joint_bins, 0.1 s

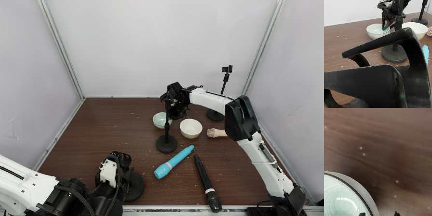R joints 36 146 131 -51 -4 24, 475 -49 47, 30 29 -91, 25 -94 -21, 30. L joints -100 74 31 -12 -70 -53, 112 133 145, 89 -36 -28, -37 -93 -1, 46. Camera -172 6 645, 78 0 -63, 0 -100 0

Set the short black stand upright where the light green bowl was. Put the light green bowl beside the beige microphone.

128 128 127 128 127 128 0 127 129 129 126 127 126 3
